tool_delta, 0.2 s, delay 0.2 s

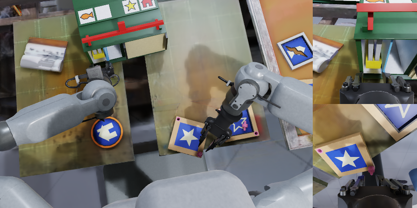R 157 1090 120, -36 79 -50, 83 3 -56, 29. L -205 1108 423, -18 73 66, 96 -1 26, 47. Camera 1153, 0 97 24, 100 0 0

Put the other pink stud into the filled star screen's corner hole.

R528498493535484527501 L476499472497504513501
